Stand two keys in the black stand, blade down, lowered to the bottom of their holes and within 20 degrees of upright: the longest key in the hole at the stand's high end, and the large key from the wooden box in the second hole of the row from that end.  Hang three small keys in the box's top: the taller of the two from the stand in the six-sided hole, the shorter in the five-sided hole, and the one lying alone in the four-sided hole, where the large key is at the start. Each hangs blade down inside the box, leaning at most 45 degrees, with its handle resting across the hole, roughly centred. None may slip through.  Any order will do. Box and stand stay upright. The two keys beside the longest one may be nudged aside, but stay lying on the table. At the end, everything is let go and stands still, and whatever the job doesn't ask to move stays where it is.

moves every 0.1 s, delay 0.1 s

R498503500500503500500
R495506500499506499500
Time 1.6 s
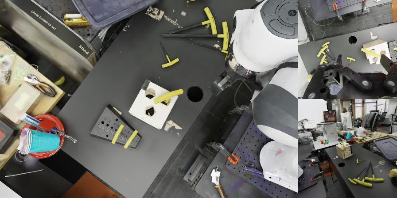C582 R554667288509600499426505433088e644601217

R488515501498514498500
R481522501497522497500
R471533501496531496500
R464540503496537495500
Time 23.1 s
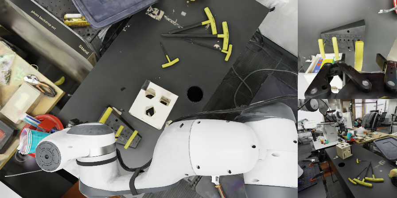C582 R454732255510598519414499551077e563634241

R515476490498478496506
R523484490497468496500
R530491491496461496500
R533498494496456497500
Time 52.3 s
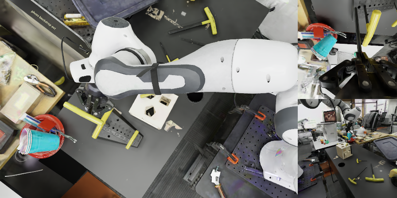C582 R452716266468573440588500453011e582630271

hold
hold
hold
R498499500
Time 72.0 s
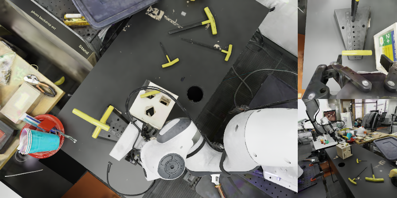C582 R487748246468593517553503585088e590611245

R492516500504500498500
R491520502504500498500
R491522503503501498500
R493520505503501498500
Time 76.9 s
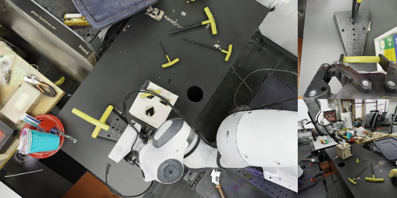C582 R485750247466592522554500584080e587613245

R498501499
R498501500
R498501500
R498501500
R498501500
R498501500
R498501500
R498501500
R498499500
R498496500
R499487502500502500490
R500478504500504500490
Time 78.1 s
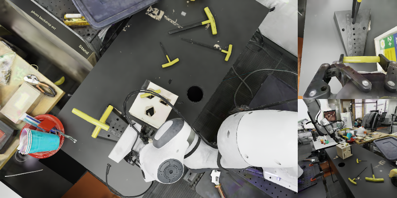C582 R485750247466592521554500584080e588613244

R504461510501510500490
R509448517501515499490
R519437527501523497490
R528430535501528496490
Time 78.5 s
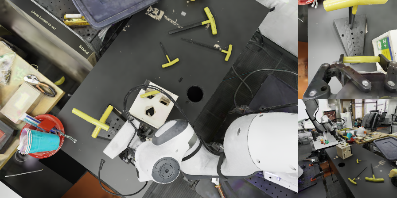C582 R483740249469592522563503578080e593610242

R537436547500533495490
R543445555498536495490
R544463556497534495490
R541478555496531495490
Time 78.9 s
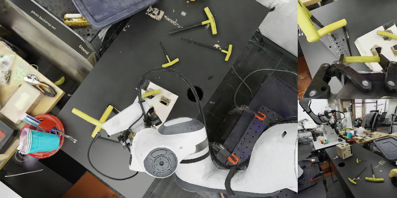C582 R491722263481594528585502553080e605603236

R532492542496524496490
R523499530497518497490
R513501515498511498490
R507500506499507499490
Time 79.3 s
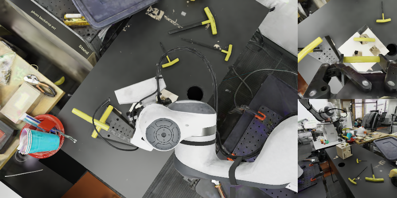C582 R500719276490596527594501533080e609602235

R504499501500505499490
R503499500500504499490
R503499501501504499490
R503499501501503499490
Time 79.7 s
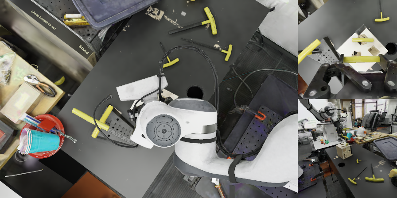C582 R500719277490596527595501530080e609602235

R502499501
R501498501
R500498501
R500498502
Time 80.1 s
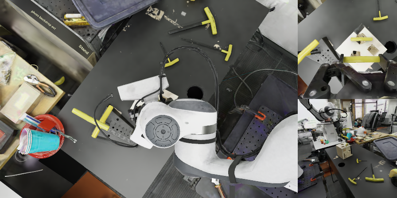C582 R501719276492596527596500528080e609602235

R500498502
R500499502
hold
hold
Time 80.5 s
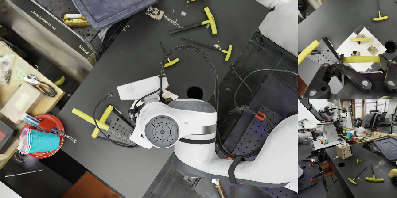C582 R501719276492596527596500528080e609602235

hold
hold
hold
R500503500
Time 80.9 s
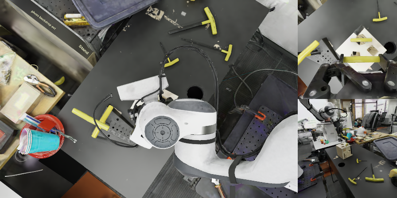C582 R501719277492596528596500528080e609602235

R500506500
R500516499
R500526498
R500541495
R499553493
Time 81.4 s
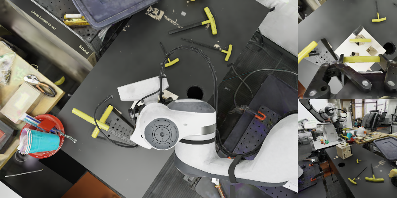C582 R502721277493595530596499528080e608603236

R498558492
R498559491497500501490
R497550492497500501490
R496540493497500502490
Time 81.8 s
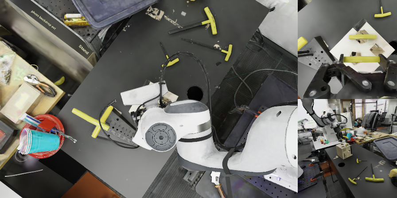C582 R503735276494595530596497528080e602605241

R495527494497500502490
R495518495498500502490
R495510496498500502490
R494506496498499503490
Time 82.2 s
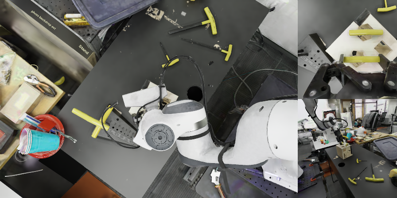C582 R503743275495595529596497527080e597607244

R494505497498499503490
R494505497498499502490
R495506497
R495506497
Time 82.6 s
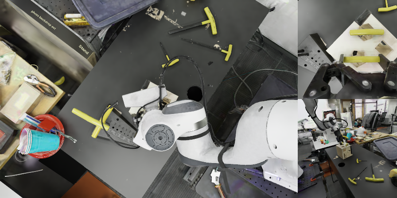C582 R503743275494595529596498527080e597608244

R496505498
R497504499
R498503500
hold
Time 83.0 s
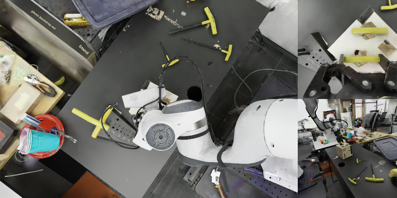C582 R502744274493596528596499528080e596608245

hold
hold
hold
hold
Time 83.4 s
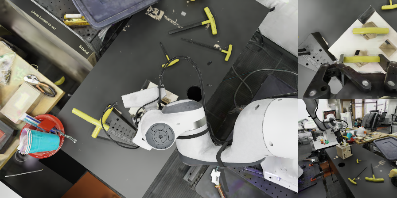C582 R501744274492596527596500528080e596608245

hold
hold
R501499500500500500514
R501499500500500500508
R501497500500500500508
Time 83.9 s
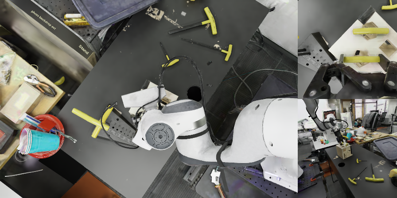C582 R501744274492596527596500528083e596608245

R501495499
R502489499
R504482499501500500500
R509475507503500500500
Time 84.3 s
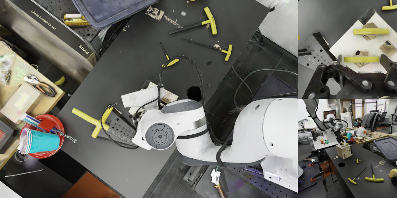C582 R501744274492596528596500528088e597608245

R515469514505500500500
R525469531509500500500
R534472545512500501500
R542482560515500502500
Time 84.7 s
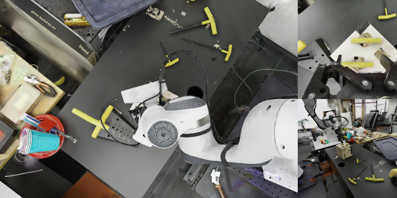C582 R502737281490594533596500529088e600606243

R546492567516500503500
R545506567515499505500
R543518565514498506500
R538531557512497507500
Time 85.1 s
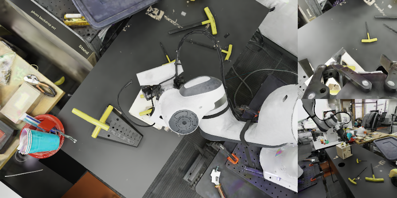C582 R513734303487586550595496531088e605605245

R525529535507498505500
R519537531505498505500
R507526519503499504500
R504537523505497506500
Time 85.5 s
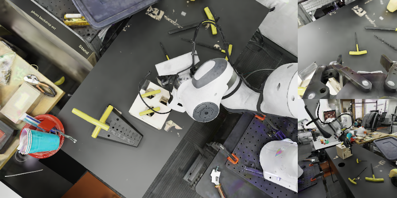C582 R524743317482579558594496535088e603607252

R504550528506496507500
R503559526506496507500
R502565523505497506500
R496553515503498505500
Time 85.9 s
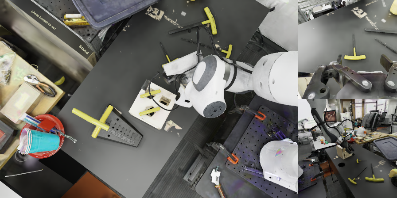C582 R528756325475574563592497540088e597613260

R490538507502499504500
R488519503501500504500
R488505501501500504500
R491497501501500504500
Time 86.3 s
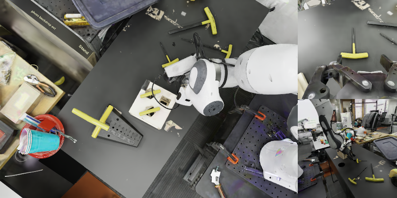C582 R528769327473572563591498542088e591621268

R494497500501501503500
R495498500501501503500
R495498499
R496499499
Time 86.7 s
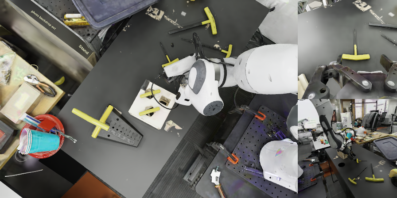C582 R527768328471572564590499543088e591621268

R498500499
hold
hold
hold
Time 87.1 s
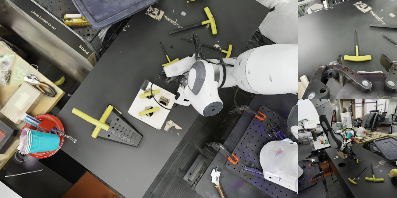C582 R526768328470571564591500542088e591621268

hold
R500503501
R499506502
R496512507
R493519511
R492526514
R493532516
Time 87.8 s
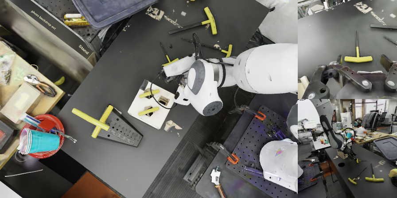C582 R525768329469570564591501542088e591621268

R495536513
R498539510499500497500
R500500500500500500500
hold
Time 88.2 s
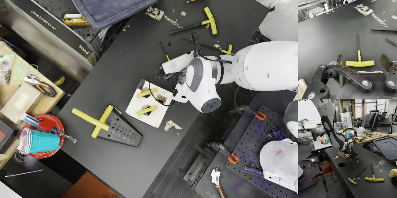C582 R523768331468570564591503541088e590623270

R502495497
R502495498
R502494497499500499500
R503492497498500498500
R503488496494500496500
R504484495490500494500
R504482497487499492500
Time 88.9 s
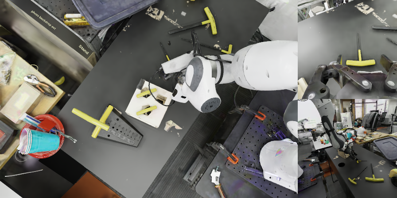C582 R523768330469572563591503541088e590623270

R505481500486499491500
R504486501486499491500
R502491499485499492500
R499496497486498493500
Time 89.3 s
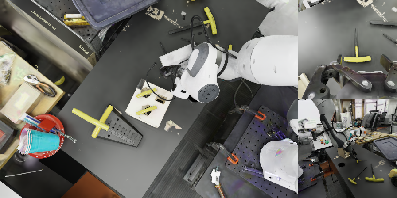C582 R525766330477582552592500540088e592621270

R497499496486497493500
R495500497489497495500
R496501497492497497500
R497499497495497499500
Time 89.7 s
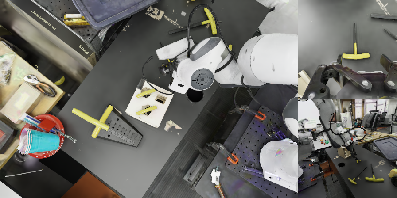C582 R526767329484589542592498540088e591622269

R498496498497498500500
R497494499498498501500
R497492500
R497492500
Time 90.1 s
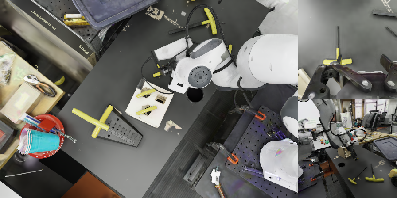C582 R526769328485591539591497541088e590622270

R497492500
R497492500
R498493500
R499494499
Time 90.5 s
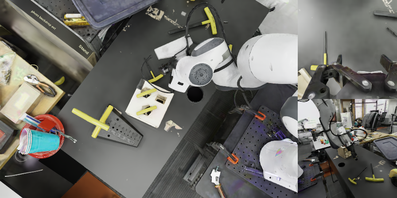C582 R525768329484591538591499542088e590622270

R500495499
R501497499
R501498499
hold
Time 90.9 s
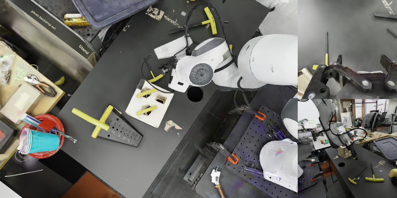C582 R525767328483591538591499542088e590622269

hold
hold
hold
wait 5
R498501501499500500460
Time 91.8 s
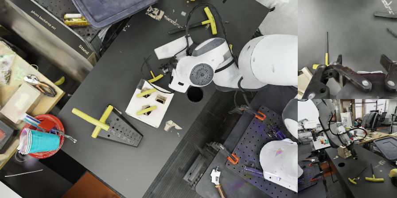C582 R525767328483591538591499542088e591621269

R495500501498500499460
R488500501495500498460
R482500500492500496460
R476500498490500495460
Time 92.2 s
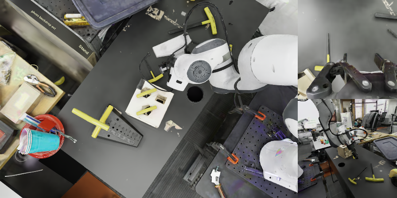C582 R523766329484592536591500542061e591621269

R472501497488499494468
R469503496487499494478
R466505496486499495487
R465510493486499495500
